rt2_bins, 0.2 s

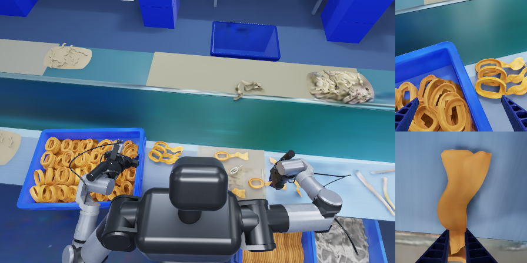R 251 -453 17, -1 -1 -100, -100 -5 1, 20. L 346 324 218, 79 -20 -58, -28 -96 -5, 103. Camera -83 -14 1275, 47 -1 -88, 1 -100 2

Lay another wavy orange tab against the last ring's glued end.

0 128 133 127 128 128 128 245 128 128 128 128 128 128 0
